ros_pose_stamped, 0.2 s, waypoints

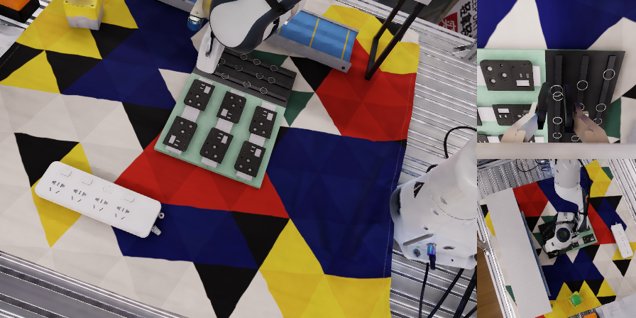R 512 -175 50, 0 0 -100, 1 -100 0, 15. Camera 399 423 743, -1 -49 -87, -94 -30 18
pose: {position: {x: 0.5124, y: -0.1748, z: 0.0504}, orientation: {x: 1.000, y: 0.007, z: 0.000, w: 0.000}}
gripper: {position: 0.0153}

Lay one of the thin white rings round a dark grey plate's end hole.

pose: {position: {x: 0.5166, y: -0.1720, z: 0.0484}, orientation: {x: 1.000, y: 0.005, z: 0.001, w: 0.002}}
gripper: {position: 0.0101}
